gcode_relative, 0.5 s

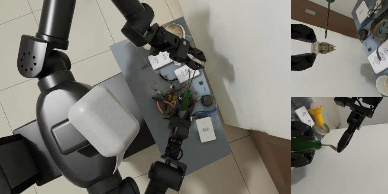R 385 -52 252, 66 68 -32, 71 -70 0, 23. L 506 42 266, 58 -63 -51, 66 73 -16, 23. Camera 217 -17 1257, 0 4 -100, 90 -44 -1

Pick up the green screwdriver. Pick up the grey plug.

T1 G91 G1 X3.6 Y0.7 Z-1.9 A0.0 B0.0 C0.0 S0.0
T2 G91 G1 X-1.1 Y-0.7 Z0.0 A2.3 B-1.8 C-2.1 S10.9
